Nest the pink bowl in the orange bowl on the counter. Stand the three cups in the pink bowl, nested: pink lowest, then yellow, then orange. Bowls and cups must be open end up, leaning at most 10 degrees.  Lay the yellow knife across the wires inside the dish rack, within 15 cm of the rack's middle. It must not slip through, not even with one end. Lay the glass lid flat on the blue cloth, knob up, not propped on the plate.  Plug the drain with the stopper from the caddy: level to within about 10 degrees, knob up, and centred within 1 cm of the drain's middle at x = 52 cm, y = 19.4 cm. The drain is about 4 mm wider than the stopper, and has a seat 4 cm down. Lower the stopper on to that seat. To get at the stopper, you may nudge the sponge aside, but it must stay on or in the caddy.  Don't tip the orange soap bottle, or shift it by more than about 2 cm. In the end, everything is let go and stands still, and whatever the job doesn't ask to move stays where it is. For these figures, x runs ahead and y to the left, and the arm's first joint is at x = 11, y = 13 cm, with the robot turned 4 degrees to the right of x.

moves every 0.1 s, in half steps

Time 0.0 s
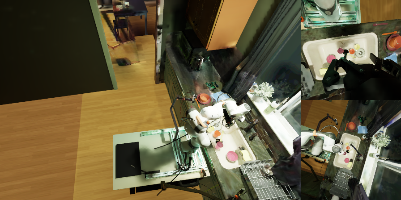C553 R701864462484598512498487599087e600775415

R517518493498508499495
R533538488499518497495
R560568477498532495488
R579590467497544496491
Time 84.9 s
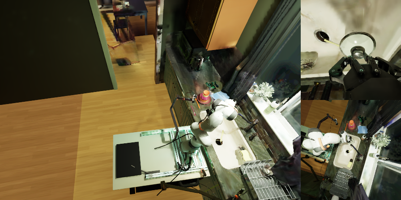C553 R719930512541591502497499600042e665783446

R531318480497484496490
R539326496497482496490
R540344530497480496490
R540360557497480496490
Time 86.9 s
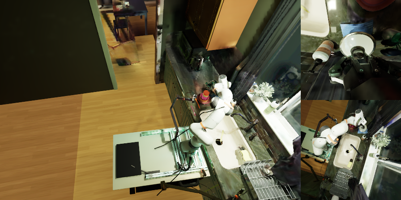C553 R743894588539591513466501594042e675806470

R524558519
R519544515500496496490
R517532516503496495490
R515526515503498495490
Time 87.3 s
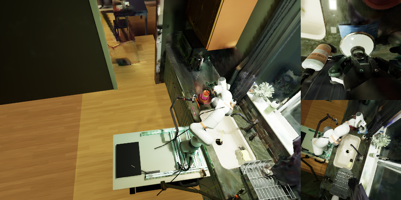C553 R744905588538592512465502594042e677812473

R513522514503498495490
R513518514503500495490
R511514513504500493490
R513510514504500493490
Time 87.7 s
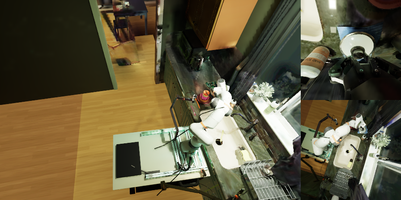C553 R744911588538592512464502593042e678815474

R511498513504500493490
R510492512503502495490
R510488512
R510488512
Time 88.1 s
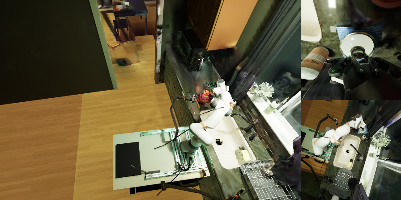C553 R744912588539591513464502593042e678815475

R510488510
R509488509
R507488508
R506490506
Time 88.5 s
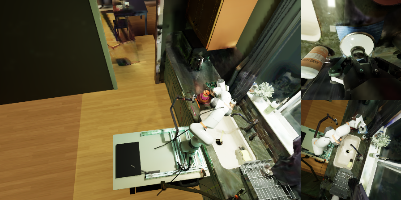C553 R745911589540591513465502593042e678816475

R505492503
R504494502
hold
hold
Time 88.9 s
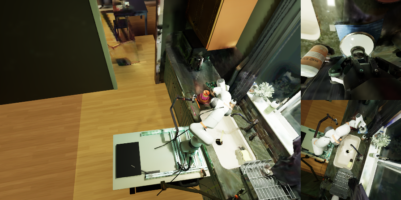C553 R746911590541590514465502594042e677816475

hold
hold
R498498499500500500524
R496496500500500500524
R496496500500500500524
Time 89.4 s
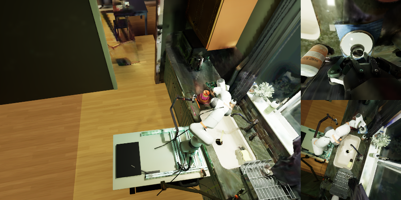C553 R746910590541590514465502594053e677816475

R496498500499500502517
R493502496497500501508
R495504493
R493508492
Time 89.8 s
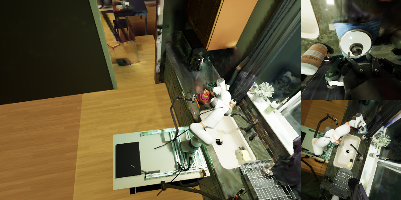C553 R746909591541590514465501593066e677816476

R496508491
R496508491
R495506493
R496506495
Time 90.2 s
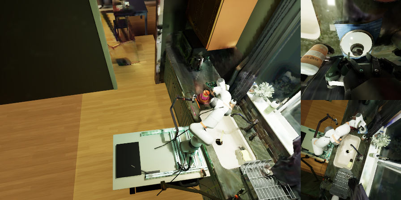C553 R746910590541590513465502594066e677816476

R495504497
R496504498
R496502498
hold
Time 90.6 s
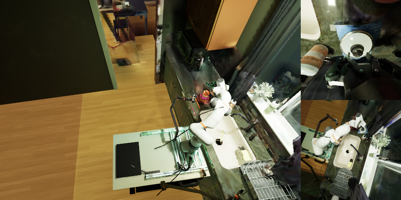C553 R745910590541590513465503594066e677815476

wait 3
R498470499
R498440499
R495396493
R490360485501498503500
R460386447497490505495
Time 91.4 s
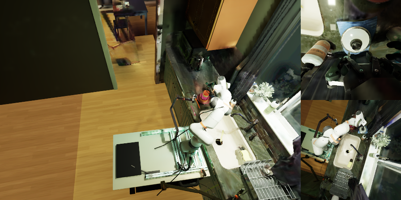C553 R745898591542590514465502594065e675810473

R436428407496484507495
R413488370494480508491
R400526352494478508495
R394542342495478509492
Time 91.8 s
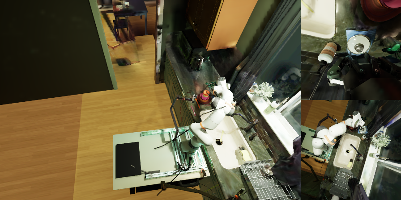C553 R736895578539591515458503591055e672797463

R391544338496478507500
R394540337496478507492
R398536337497478505500
R405532337497478505494
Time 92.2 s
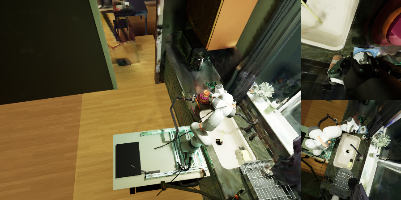C553 R723903558534593516449503586047e666786452

R412530338497478505500
R420528335497478505495
R426528336498478504500
R435528337498478504500
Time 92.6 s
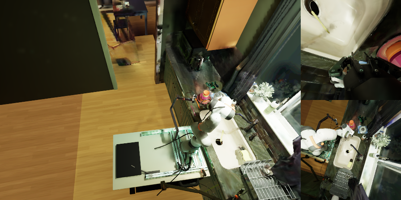C553 R712911536528594517440503580041e657778443

R439528337499478502500
R447526339499478502500
R454526340498478499500
R465526339498478499500
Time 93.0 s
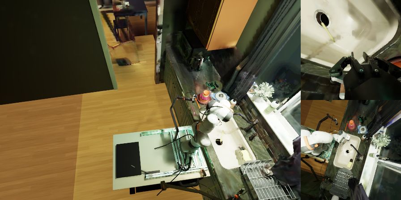C553 R704918513523596518432502573041e650774437

R472526340498478499500
R488530340500478500500
R498532341500478500500
R522538348500476500500
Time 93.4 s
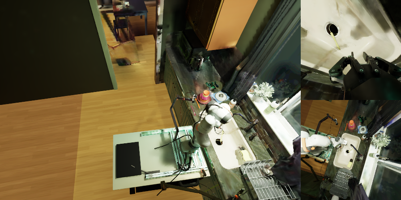C553 R701925489520596518425503566041e648773432

R542544357499474502500
R573550383500472504500
R599560408501470507500
R626564449505472507500
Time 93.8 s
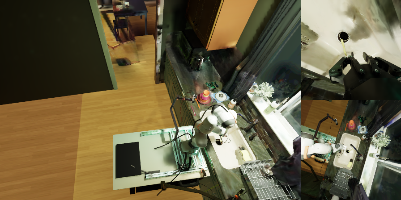C553 R710931467516597515418505557041e658776424

R648568481505472507500
R647588512505476507500
R640606531506478506500
R613632544506482506500
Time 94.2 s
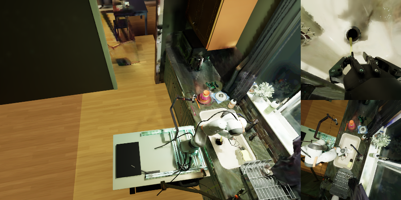C553 R729941464512598517413503549041e678786416

R590656543504486505500
R563654540503490504500
R546642542504494502500
R535596537505498498500
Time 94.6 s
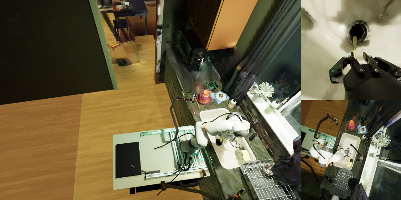C553 R736961468508598517410500544041e694802420

R528554528506500497500
R525520520505500496500
R523502512505500496500
R519496510505500496500
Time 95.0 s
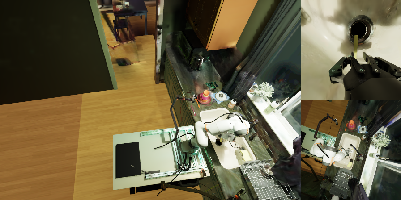C553 R738966470508598517410500543041e698808424

R515496510505502496500
R510498507
R506500506
R502502505
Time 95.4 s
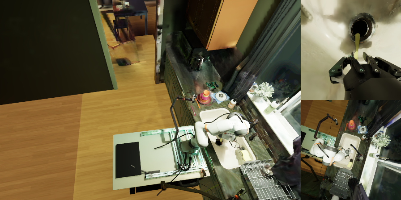C553 R739966470510598519410501544041e698808424

R500502504
R500502504
hold
hold
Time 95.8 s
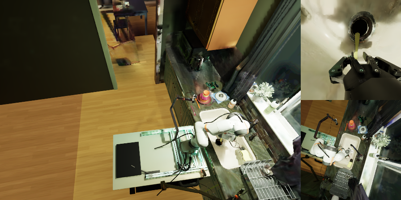C553 R739966471510598519410500544041e698809424

hold
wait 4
R500522504500496500500
R503544511
R504558514500494500500
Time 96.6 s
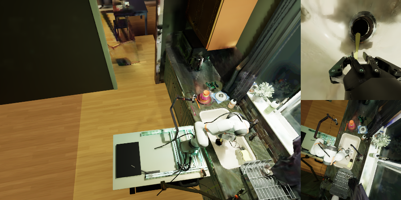C553 R739968471510598519410501543041e699810426

R505566516500494500500
R507560517500494500500
R509552514
R509536509
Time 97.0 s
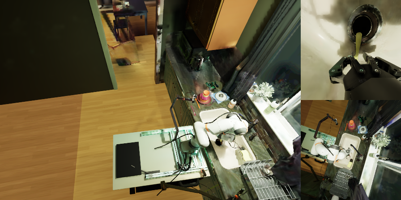C553 R739976473509598519409500541041e702817431

R508526506
R507514504
R505506503e505508496
R504502502
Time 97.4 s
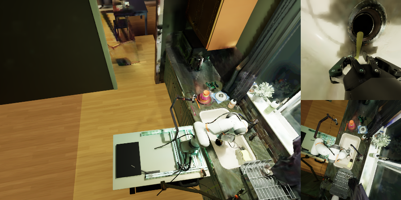C553 R740979474509598519408501540041e703820432

R504502500
R505502498
R504502497
R502504496500500500460
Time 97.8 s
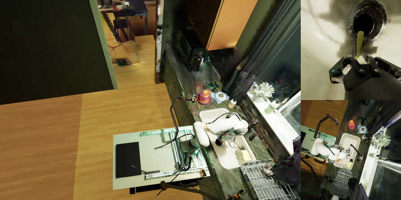C553 R740979474509598519408501540040e704820432

R501504498500500500460
R501504498500500500461
R499498497500500500471
R498496495499500502481
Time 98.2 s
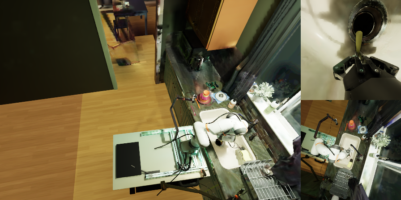C553 R740979474509598520408501540012e704820432

R498494495499500502488
R497494496499500502488e501500494
R496494498499498502488e500500500
R496496500e500500504
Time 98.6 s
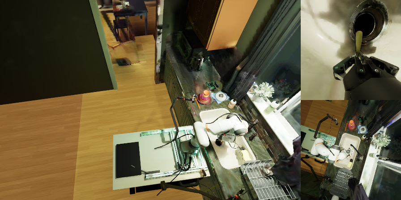C553 R741979473510598520409501541012e704820431

R490496502e500500504
R486496501e501500503
R487494500e501500503
R490494497e501500503
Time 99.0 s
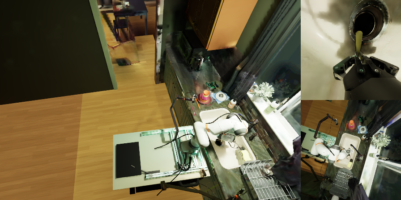C553 R741979474509598520408500540012e704820431

R491494495e501502503
R493494496e501502503
R494494494e501502503
R496494495e501502503
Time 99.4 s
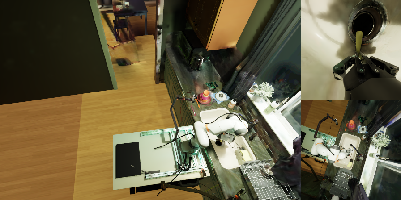C553 R740979474508598520408500540012e704820431

R500494496e501504503
R502494496e503506504
R505496498e503506504
R504496500e502508505
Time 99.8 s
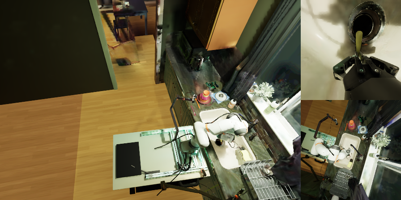C553 R740978473508598519408500540012e703819430

Re503510506
Re503512506
Re503512506
Re503512506
R498472495
R495444488
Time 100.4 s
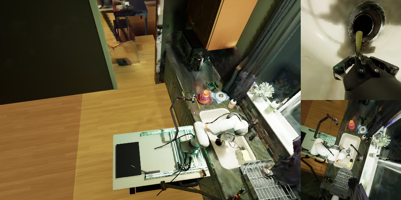C553 R740977474508598519408500540012e702817430

R486402467495504497490
R476370447487508495490
R468354424477514492490
R461346411472520492490
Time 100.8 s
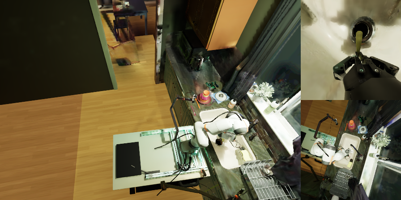C553 R738962467511598514409504542012e694804426

R471346401472526492490
R485350392475530491490
R503356388481530490490
R517362387487528491490
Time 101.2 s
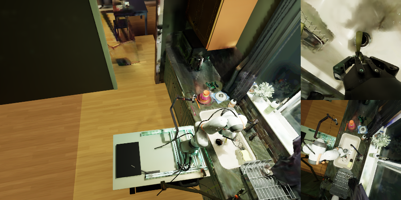C553 R738942452515599500416513553012e677785423

R529366386490524490490
R535370387491524491490
R537372391492522489490
R540372394492522489490
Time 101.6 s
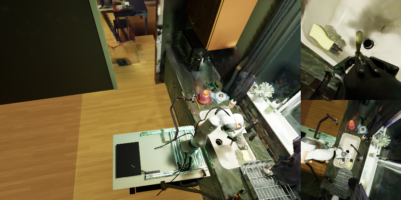C553 R743924435518598493424518562012e659776420

R543372398492520489490
R546370400492520489490
R549370399492520489490
R554370398493522487490
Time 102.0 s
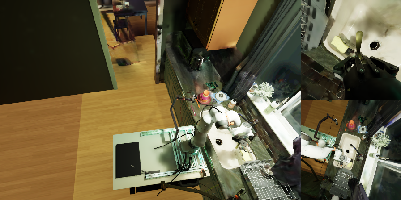C553 R747907419520597487432524569012e645772422

R560372391495522488490
R563376386497524489490
R564384380500524491490
R566392376502524492490
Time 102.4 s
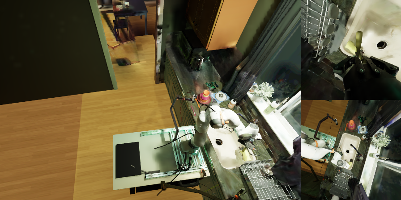C553 R753890402522596482442528576012e638770423

R565402369505524491490
R566412363506524492490
R565424356510524494490
R565434351512524495490
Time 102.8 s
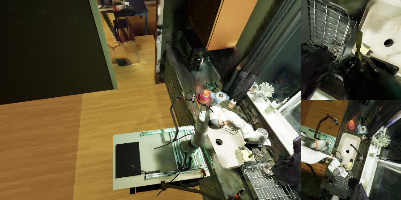C553 R757878382523596481452528583012e637770421

R568450346515524497490
R571464341517524498490
R572478334519524499490
R572486330519522499490
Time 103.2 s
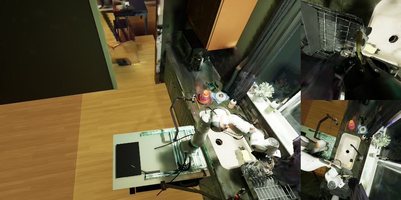C553 R761871360522597486463521591012e644772414

R572492325521522500490
R571494323522522498490
R572496321522524498490
R571498318521524500490
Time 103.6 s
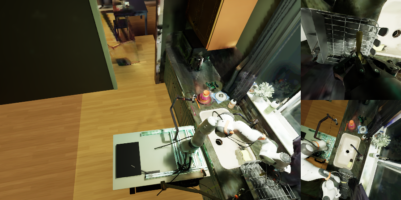C553 R765869337521598495474510596012e655776404

R569520326519522499490
R568542333516520499490
R563578364513516500490
R557606388509512500490
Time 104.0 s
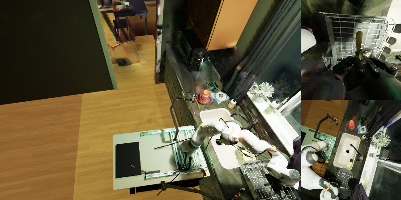C553 R770874318521598502484501599012e666784392

R550622422504508500490
R542626447
R538618462
R534608466496502495490
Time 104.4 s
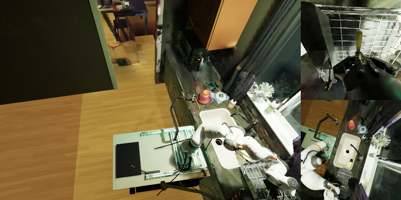C553 R772892313519598505485498599012e673793385

R531596471496502495490
R527586474496502495490
R524574476496502495490
R522564475495502493490
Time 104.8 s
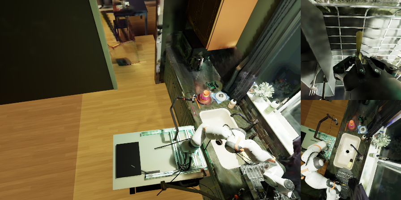C553 R773904312518598505485497599012e677797382

R521544477495502493490
R518528478496502495490e519520494
R517516477496502495490e517516498
R517510477496502495490
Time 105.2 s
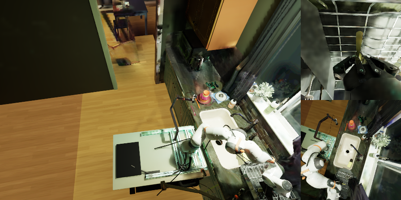C553 R773907312520598506485497599012e678798382

R515508476493502496490
R517510477492502498490
R515510481494502499490
R514510487
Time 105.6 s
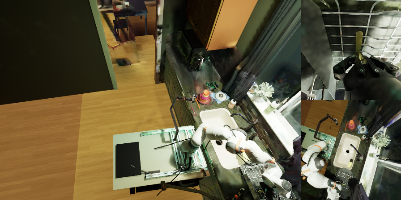C553 R774908311520598504486499599012e679799382

R510506490
R507502490
R503498495
hold
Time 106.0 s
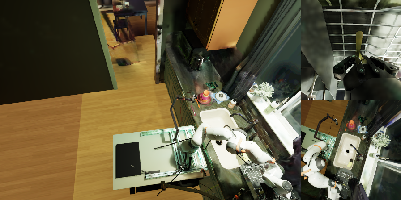C553 R775909309521598503486500599012e680800382

hold
hold
R498500504
R498500504
R498500504
R498500504
R498500504
R498500504
R498500504
R498500504
R498500504
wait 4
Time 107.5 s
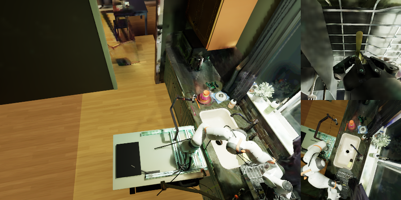C553 R775909309521598503486500599012e680801382

R499500502500500500518
R499500502500500500518
R499500502500500500518
R499500502500500500516
